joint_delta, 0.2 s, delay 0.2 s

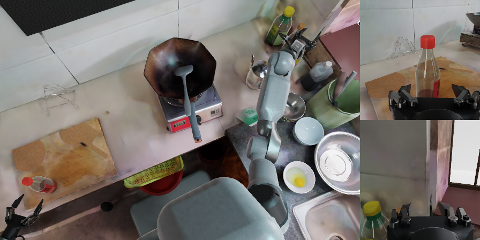R joints 151 -58 -116 58 12 -25 28, 527 -896 296, 35 -90 -28, -93 -36 0, 59. L joints 78 -34 -50 -63 -38 -10 69, 424 517 162, 71 -60 -36, -65 -76 1, 87. Camera 93 -4 1312, 30 -15 -94, -45 -90 0

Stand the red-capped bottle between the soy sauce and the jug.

R500500500500500500500501 L487503510508505501499502
